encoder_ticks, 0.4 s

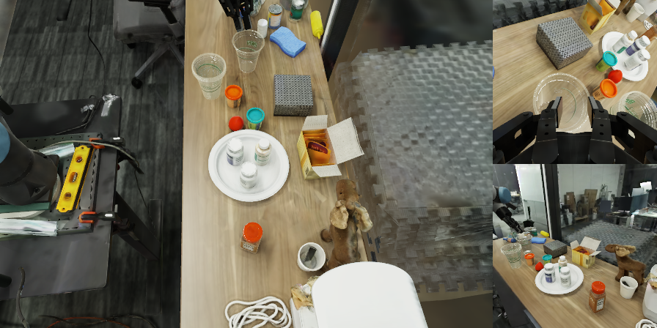R joints -145 -48 64 -91 -133 78, 601 377 155, 22 -67 -70, -65 -64 41, 32. Camera 535 -404 827, 6 44 -89, 100 -7 3
397,1507,2779,1014,535,2932,32

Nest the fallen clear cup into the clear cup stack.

337,1502,2726,1006,766,2546,32
